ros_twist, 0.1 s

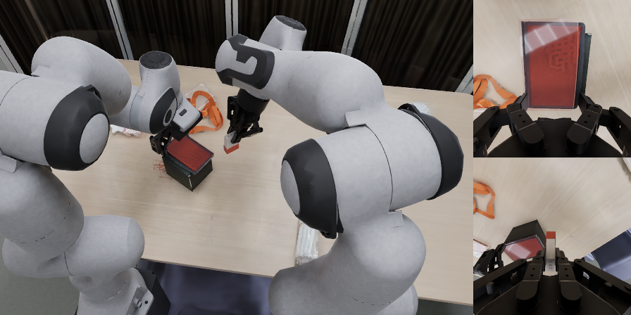R 394 23 211, -28 31 -91, -74 -67 0, 14. L 408 199 104, 0 0 -100, -89 45 0, 76. Camera -225 -111 1106, 52 11 -85, 19 -98 -1

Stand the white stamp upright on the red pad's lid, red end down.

right_twist: {linear: {x: 0.000, y: 0.000, z: 0.000}, angular: {x: 0.00, y: 0.00, z: 0.00}}
right_gripper: {position: 0.000}
left_twist: {linear: {x: 0.001, y: -0.005, z: 0.002}, angular: {x: 0.00, y: 0.00, z: 0.00}}
left_gripper: {position: 0.085}
